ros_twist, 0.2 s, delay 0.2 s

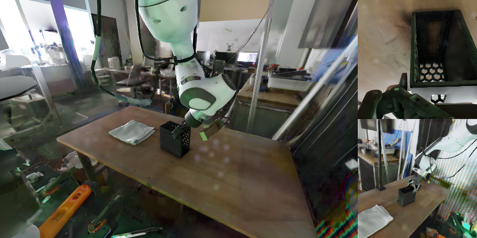R 577 -112 62, 12 55 -83, -98 21 0, 87. Camera 61 -374 435, 79 42 -45, 48 -88 3

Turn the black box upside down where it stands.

twist: {linear: {x: 0.009, y: 0.042, z: 0.000}, angular: {x: -0.70, y: 0.14, z: -0.01}}
gripper: {position: 0.088}
